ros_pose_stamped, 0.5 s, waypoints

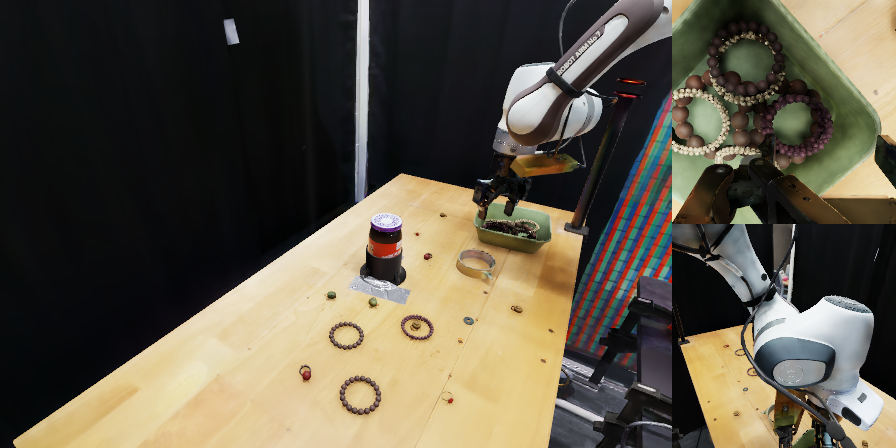R 525 -181 72, 3 0 -100, 57 82 2, 75. Camera 357 658 484, 55 -67 -50, -78 -63 -1
pose: {position: {x: 0.5253, y: -0.1808, z: 0.0720}, orientation: {x: 0.296, y: 0.955, z: 0.006, w: 0.013}}
gripper: {position: 0.0753}

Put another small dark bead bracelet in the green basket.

pose: {position: {x: 0.5190, y: 0.0316, z: 0.0834}, orientation: {x: 0.301, y: 0.954, z: 0.001, w: 0.002}}
gripper: {position: 0.0749}
